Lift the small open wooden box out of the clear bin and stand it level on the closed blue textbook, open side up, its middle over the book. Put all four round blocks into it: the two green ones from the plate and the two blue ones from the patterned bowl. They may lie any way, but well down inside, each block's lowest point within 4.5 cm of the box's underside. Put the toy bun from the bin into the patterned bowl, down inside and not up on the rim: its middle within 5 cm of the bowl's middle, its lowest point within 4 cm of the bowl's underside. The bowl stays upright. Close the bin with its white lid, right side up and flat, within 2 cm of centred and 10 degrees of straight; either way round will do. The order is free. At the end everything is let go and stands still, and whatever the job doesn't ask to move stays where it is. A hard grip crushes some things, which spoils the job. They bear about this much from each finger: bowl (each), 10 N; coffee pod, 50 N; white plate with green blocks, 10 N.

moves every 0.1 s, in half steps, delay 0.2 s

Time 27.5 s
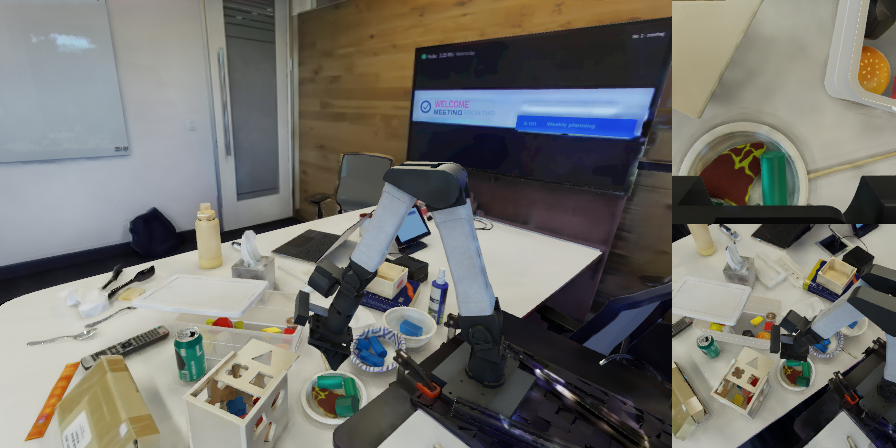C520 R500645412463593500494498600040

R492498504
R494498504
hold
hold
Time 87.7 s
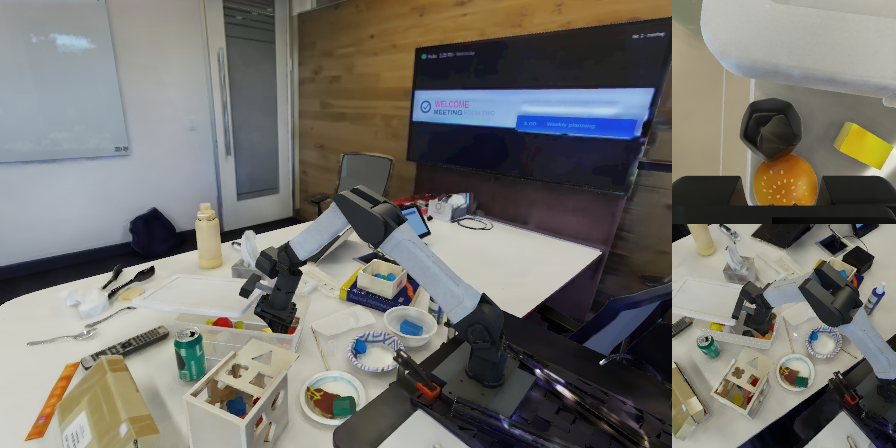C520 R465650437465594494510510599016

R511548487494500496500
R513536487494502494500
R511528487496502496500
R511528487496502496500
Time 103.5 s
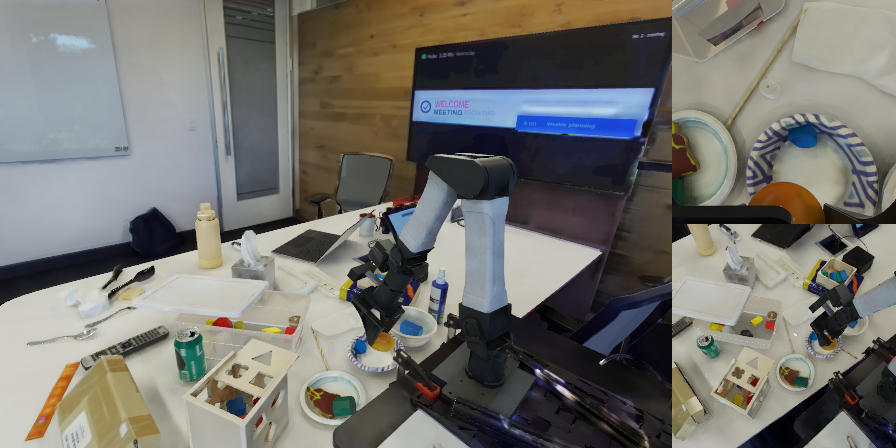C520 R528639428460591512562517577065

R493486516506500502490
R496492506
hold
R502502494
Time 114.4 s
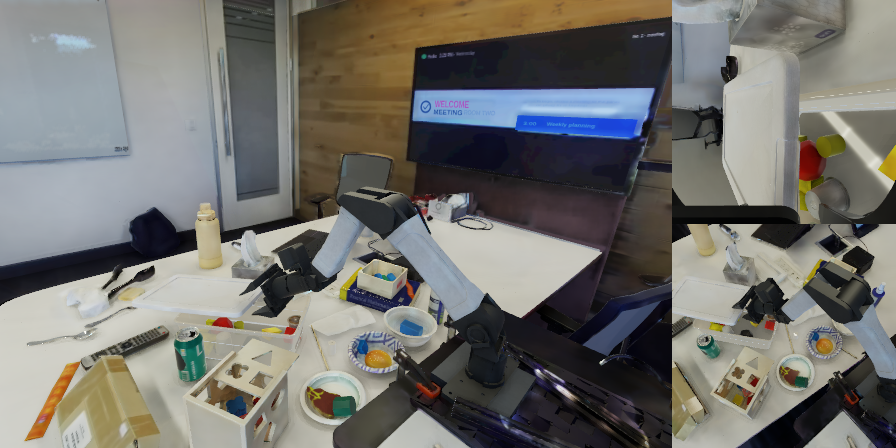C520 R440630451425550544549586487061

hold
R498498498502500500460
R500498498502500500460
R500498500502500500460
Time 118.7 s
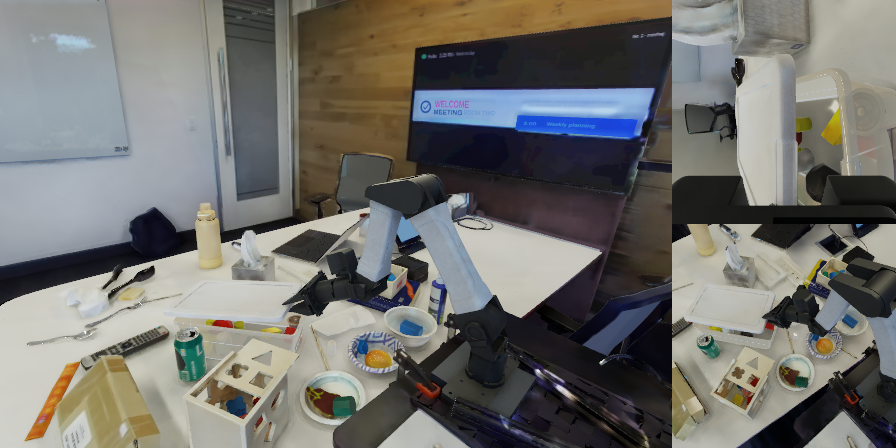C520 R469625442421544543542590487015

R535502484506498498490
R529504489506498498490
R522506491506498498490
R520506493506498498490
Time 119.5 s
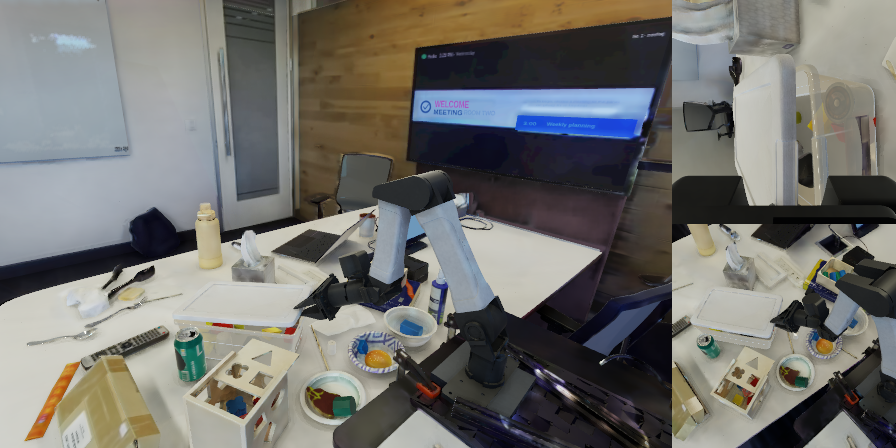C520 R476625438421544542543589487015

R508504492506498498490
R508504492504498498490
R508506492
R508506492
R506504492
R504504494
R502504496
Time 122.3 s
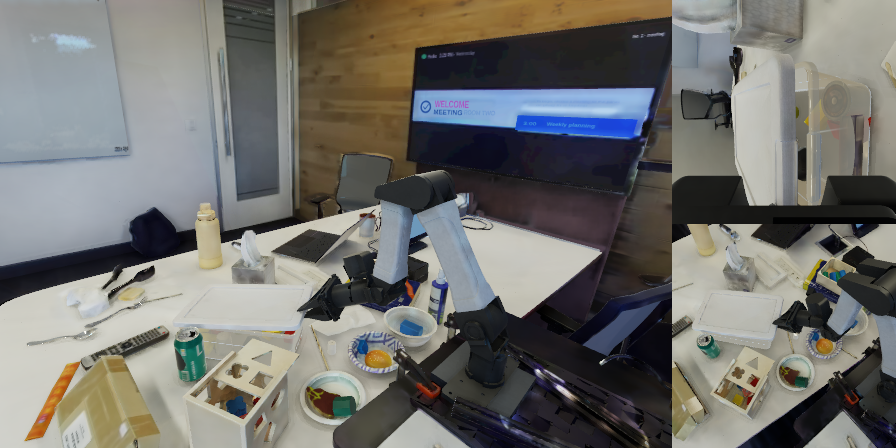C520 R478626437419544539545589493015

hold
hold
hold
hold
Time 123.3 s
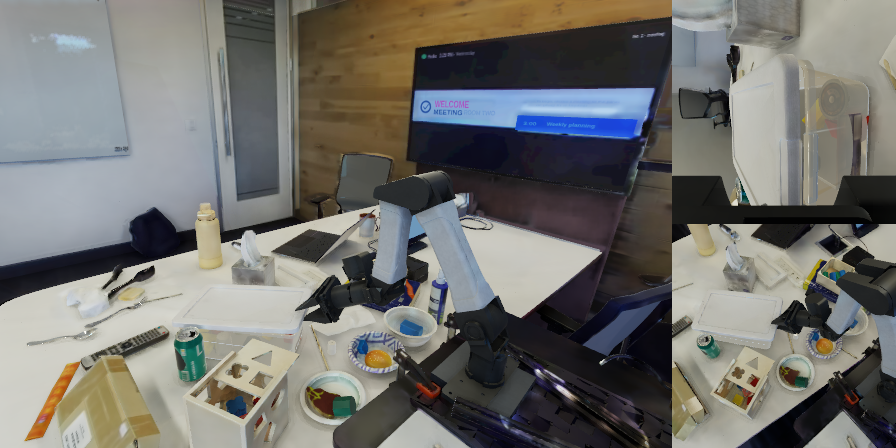C520 R478627437419545538546588492023

R498486508504502504500
R498486508504502504500
R496488506
R506486504
R516486503
R528486501
R536484500
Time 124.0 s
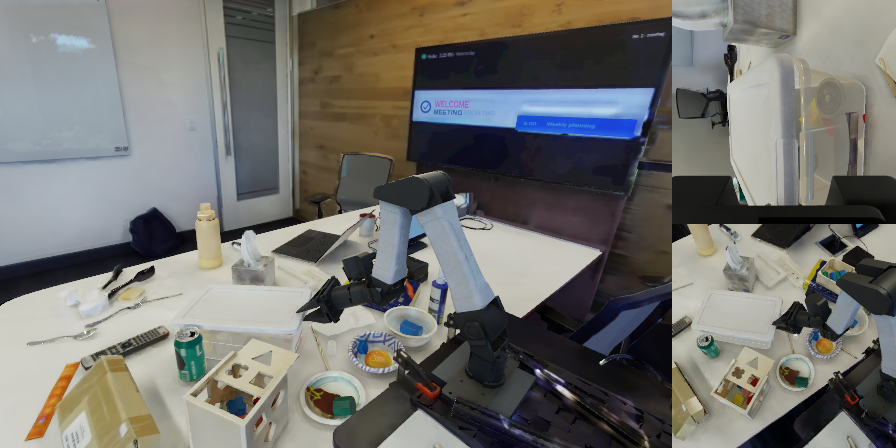C520 R478628436420546537546588491021

R540468500506500506500
R542452498508498508500
R542428496506496506518
R542414496506494504518
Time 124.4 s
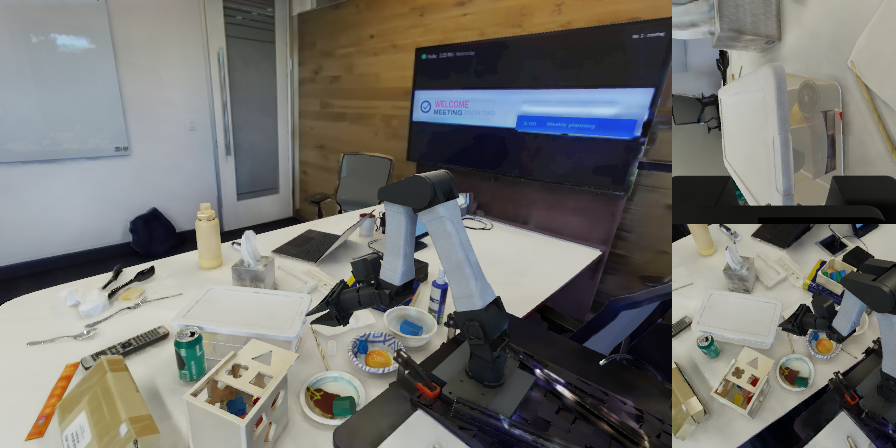C520 R485629435421548538547587487021

R536412492498492496528
R531426484487492489517
R529460477479492481520
R523480477477492479507
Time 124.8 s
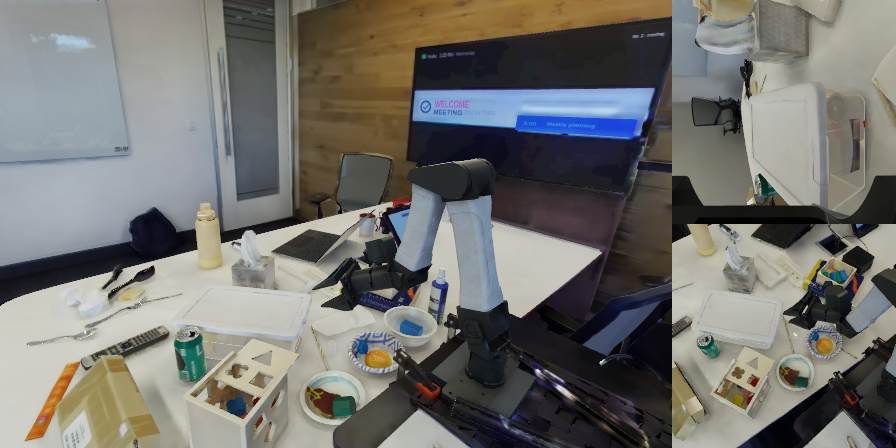C520 R490613438419542542542590491055

R519496481479494481510
R517500483483494485500
R513498487487494489505
R510492494494496492500
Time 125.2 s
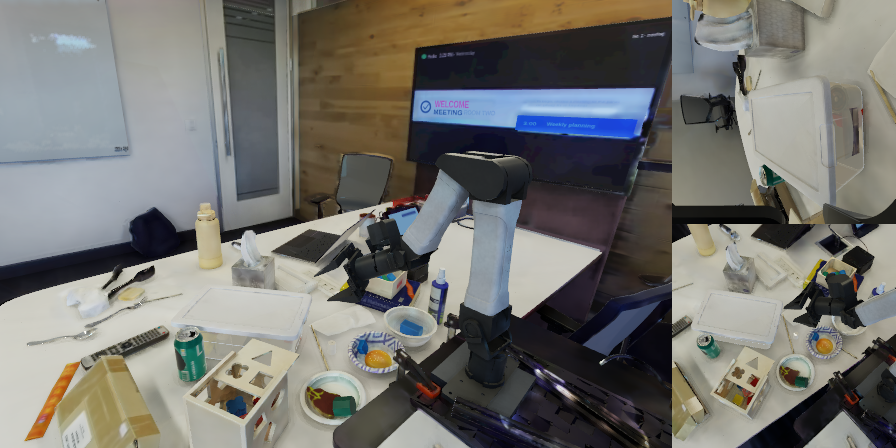C520 R492607436421550537548587485070

R504486498
R502482500
R500482502
R498482504
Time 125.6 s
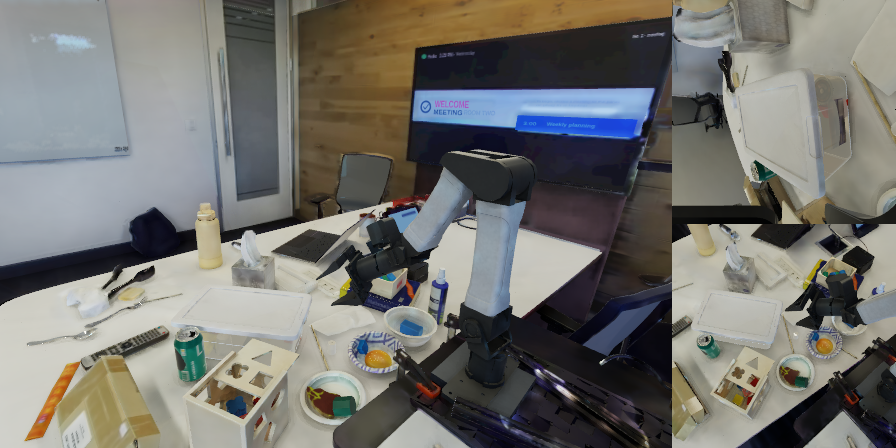C520 R494609434423555534551584480072

R498482504504496500500
R498480504504496502500
R498482504504496502500
R500490502
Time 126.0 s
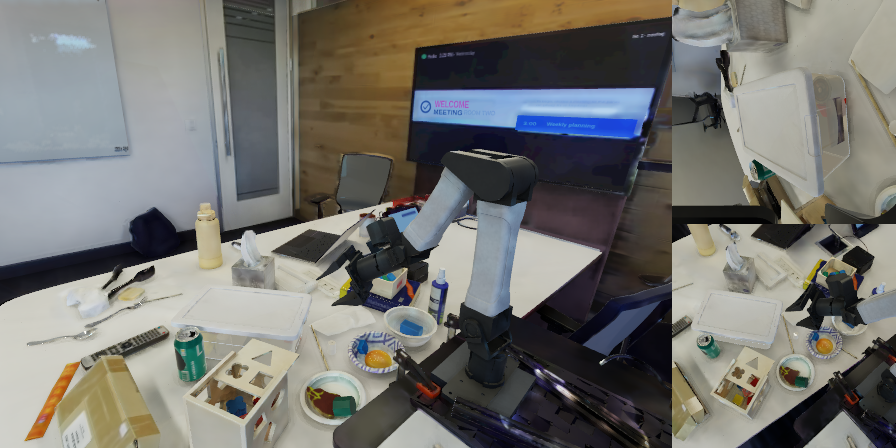C520 R494608434424555533552583480072

hold
hold
hold
hold
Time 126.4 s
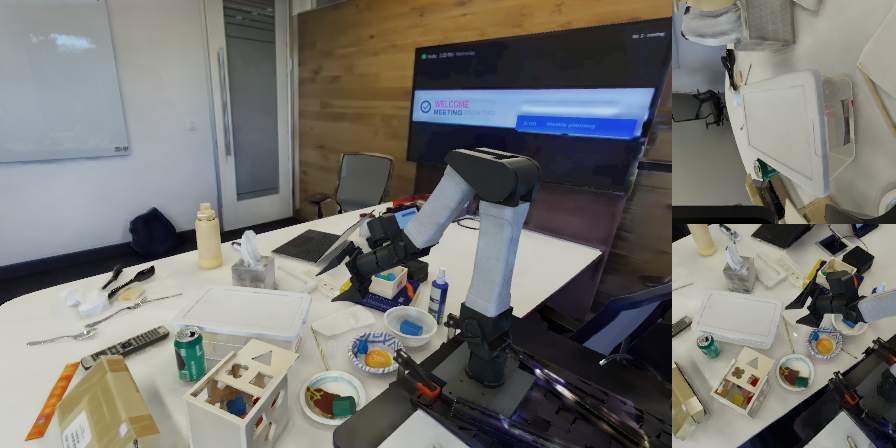C520 R494606435423554533551584482072

hold
hold
hold
hold
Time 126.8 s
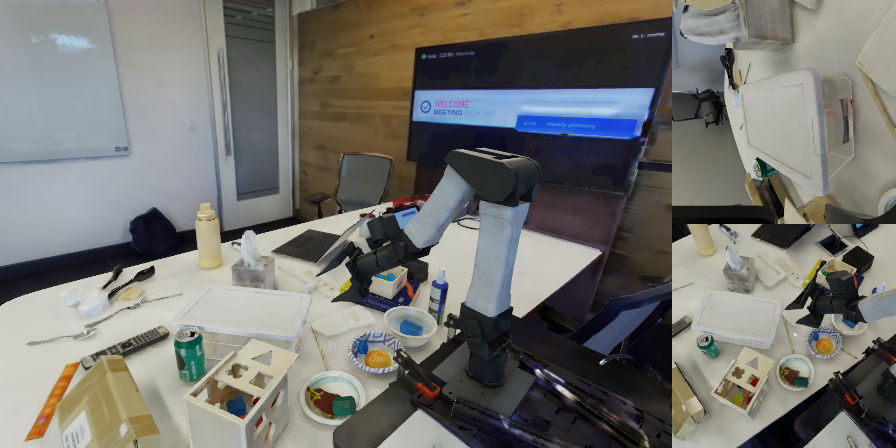C520 R494606434423554533551584482072

hold
hold
hold
hold
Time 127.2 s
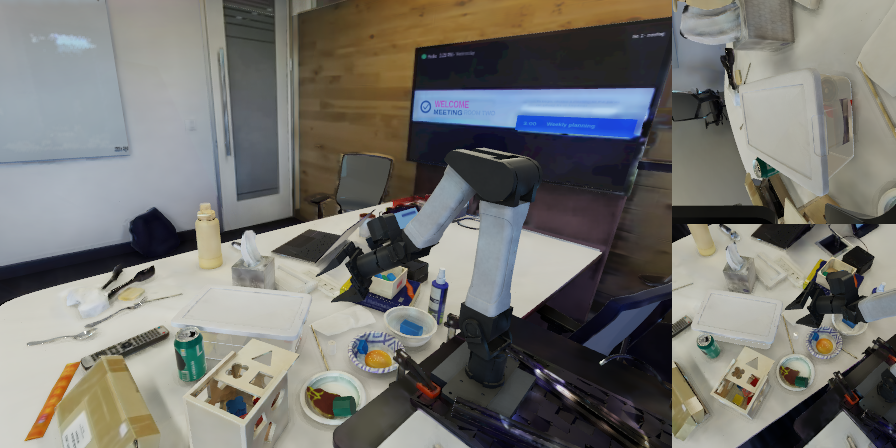C520 R494606434423554533551584482072

hold
hold
hold
hold
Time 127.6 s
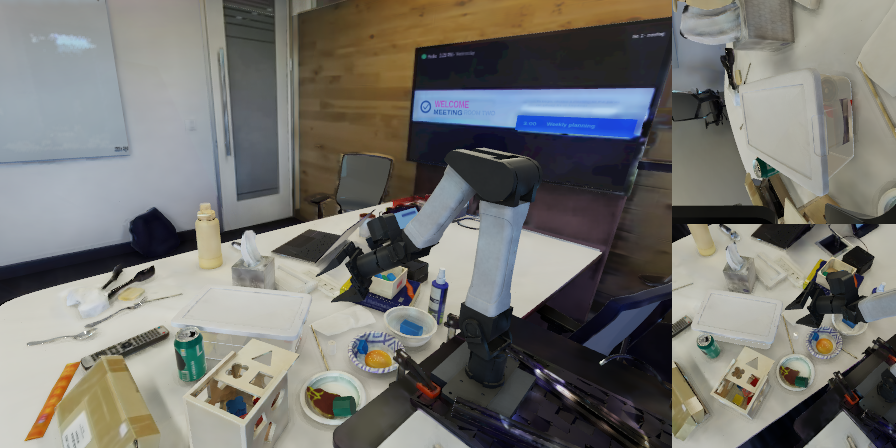C520 R494606434423554533551584482072

done
